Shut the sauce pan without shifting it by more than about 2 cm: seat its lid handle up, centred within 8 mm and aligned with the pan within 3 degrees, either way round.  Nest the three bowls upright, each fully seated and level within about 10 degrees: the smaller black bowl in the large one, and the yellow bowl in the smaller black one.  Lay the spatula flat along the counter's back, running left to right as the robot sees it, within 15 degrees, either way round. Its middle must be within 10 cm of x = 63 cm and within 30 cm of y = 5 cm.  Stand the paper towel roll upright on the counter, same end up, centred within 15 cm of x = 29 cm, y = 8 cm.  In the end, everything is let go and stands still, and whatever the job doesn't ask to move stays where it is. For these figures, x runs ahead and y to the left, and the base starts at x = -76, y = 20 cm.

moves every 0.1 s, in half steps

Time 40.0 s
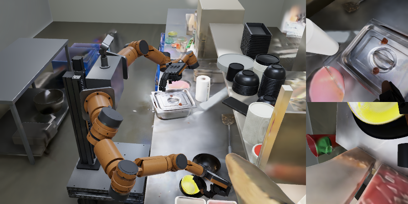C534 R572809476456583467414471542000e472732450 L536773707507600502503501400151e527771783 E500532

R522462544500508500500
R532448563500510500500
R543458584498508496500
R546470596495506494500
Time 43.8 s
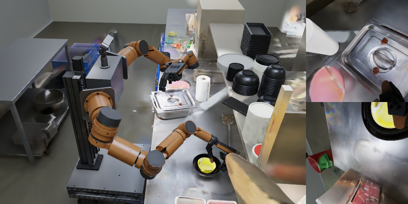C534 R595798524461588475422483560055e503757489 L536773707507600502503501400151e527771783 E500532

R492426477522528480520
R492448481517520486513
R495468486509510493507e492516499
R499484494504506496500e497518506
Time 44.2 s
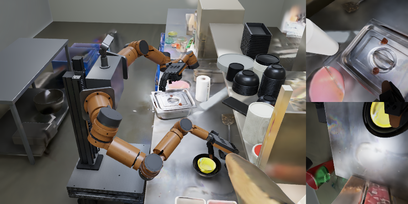C534 R594787520467594489429483569076e501758485 L536773707507600502503501400151e527771782 E500532

hold
hold
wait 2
L504508498500500500488
L506518495498498500488
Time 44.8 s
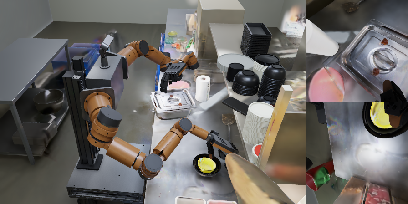C534 R594787520467594489430483569076e500758486 L536774706508600501503501400140e527771782 E500532

L511534489494494501470
L515550486492492501470
L515558486492492503465
L516562484490490503466
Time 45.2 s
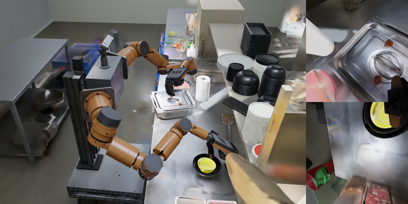C534 R594787520467594490430483569076e500758486 L539784704508600496508495400075e522778782 E500532

L515562486490490501466
L513562489492492501466
L507556493496496502500
L502552496
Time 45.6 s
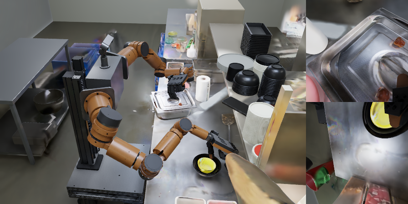C534 R594787520467594490430483569076e500758486 L543798701508599490514489402041e516784782 E500532

L502536498
L500522500
L498510500
hold
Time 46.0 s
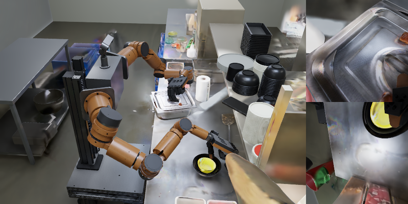C534 R594787520467594489430483569076e500758486 L543802701507599491514490402041e514785782 E500532

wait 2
L500502500
L500504500
L500506500
L500506500
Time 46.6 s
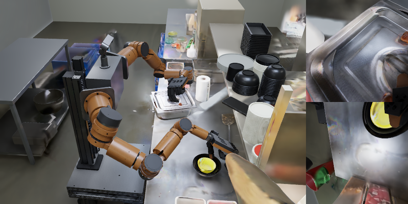C534 R594787520467594489430483569076e500758486 L543803701507599491514490402041e514785782 E500532

L500506500
L500506500
L500504500
L500504500
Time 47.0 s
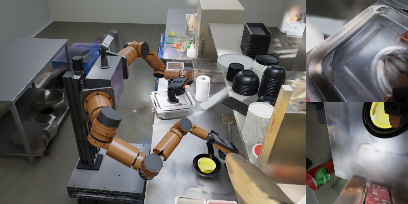C534 R594787520467594489430483569076e500758486 L543804701507599491514490402041e514785781 E500532

L500504500
L500506500
L500506500
L500500500
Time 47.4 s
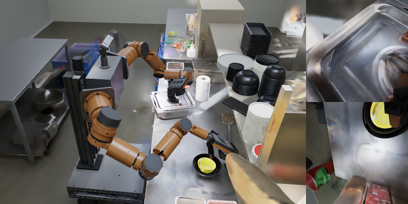C534 R594787520467594489430483569076e500758486 L543805701507599490514490402041e514785781 E500532

L500500500
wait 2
L500502500500500500492
L500504500500500500492
hold
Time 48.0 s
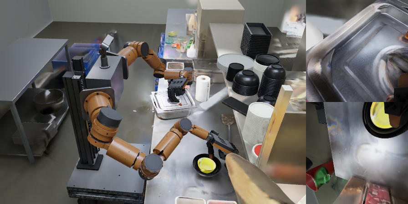C534 R594787520467594489430483569076e500758486 L543805701507599490514490402033e514785781 E500532

hold
L500502500502500500494
L500504500504500500494
hold
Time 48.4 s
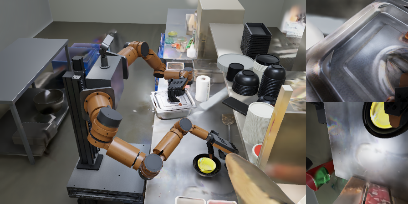C534 R594787520467594489430483569076e500758486 L543806701507599492514491401027e514785781 E500532

hold
L500502500502500502494
L500504500504500502494
hold
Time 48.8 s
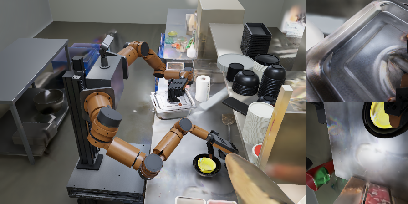C534 R594787520467594489430483569076e500758486 L543806701507600494514493401022e514785781 E500532

hold
L500500500502500500490
L500502500504500500490
hold
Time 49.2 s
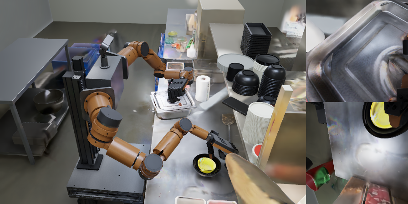C534 R594787520467594489430483569076e500758486 L543806701507600495514494401013e515785781 E500532

hold
L500500500502500502488
L500502500504500502488
hold
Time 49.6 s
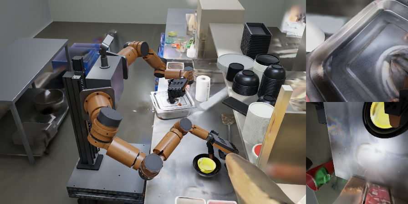C534 R594787520467594489430483569076e500758486 L543806701506600497514496401000e515784781 E500532

hold
L500496500
L500492500
L500478500
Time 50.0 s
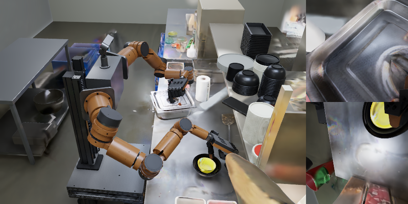C534 R594787520467594489430483569076e500758486 L543805701506600497514496401000e516784781 E500532

L500464500
L502478500
L502498500
hold
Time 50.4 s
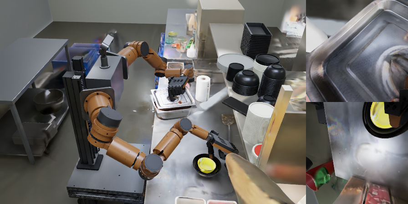C534 R594787520467594489430483569076e500758486 L543801701506600497514496401000e517783781 E500532

L500504500
L500500500
L500500500
hold
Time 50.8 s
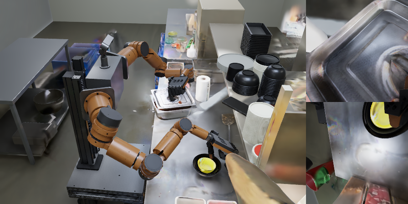C534 R594787520467594489430483569076e500758486 L543801701506600497514496401000e516783781 E500532

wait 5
L499500494498498498500
L499500486496496498500
L498508482494496499500
L500514478494494497500
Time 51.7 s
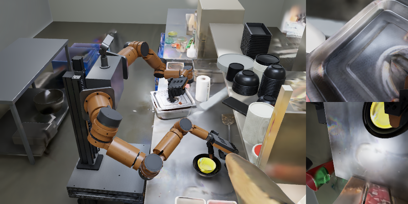C534 R594787520467594489430483569076e500758486 L543802698508600494517493402000e515785781 E500532

L499516488
L498516498
L500516500
L500514500
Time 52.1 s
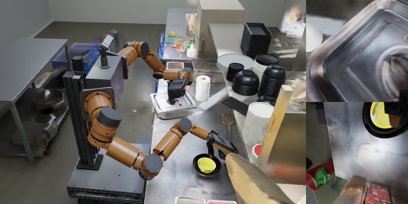C534 R594787520467594489430483569076e500758486 L543806696509599493518492402000e512787780 E500532

L498512500
L498512500
L500506500
hold
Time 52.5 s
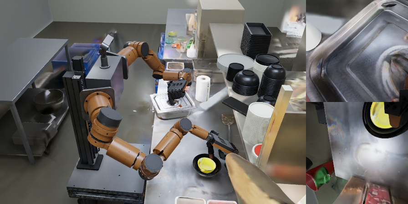C534 R594787520467594489430483569076e500758486 L543808696508599493519492402000e512787780 E500532

hold
hold
L500494500500500500525
L500488500500500500525
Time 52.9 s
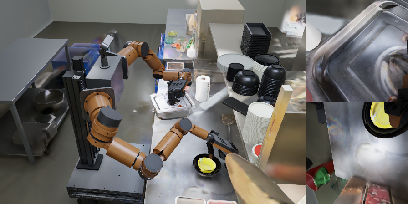C534 R594787520467594489430483569076e500758486 L543807696508599493518492402020e512787780 E500532

L500480500500500500523
L500472500500500500511
L507450507500494500515
L513430513500486502512
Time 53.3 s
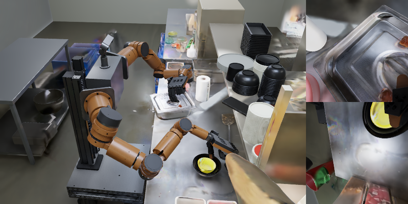C534 R594787520467594490430483569076e500758486 L544797697507600494522492403048e514785782 E500532

L527422525502472504517
L538416538504460504513
L545422548504456504518
L552428553504454504513
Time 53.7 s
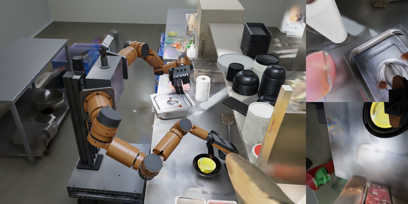C534 R593787519467594490430483569076e500758486 L552779706503600498551497414076e514783791 E500532

L561444560506454503517
L565460568506456503513
L570478573504458504515
L572492575504460504511
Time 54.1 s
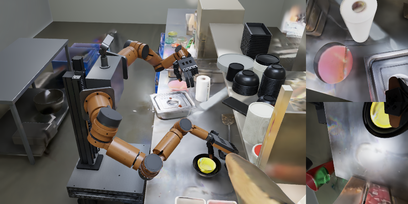C534 R593787520467594490430483569076e500758486 L567772721499600503577502436102e514779801 E500532

L570496575505462506514
L572500575505462506511
L572502575505462506514
L570500575505462506511
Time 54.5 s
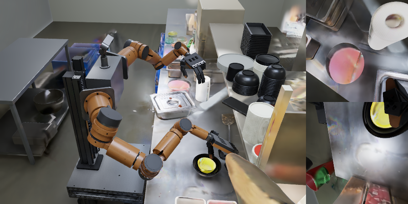C534 R593787520467594490430483569076e500758486 L583771737493600505592508462124e513777807 E500532

L570500573504464504514
L570500573504464504511
L566500570505464506513
L561500564504468504509
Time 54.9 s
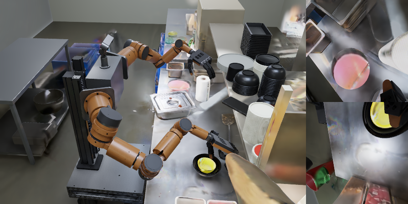C534 R594787520467594490430483569076e500758486 L598772753488599505599513489145e514774809 E500532

L545500546502478502506
L527500529502486502500
L513500513500494502500
hold
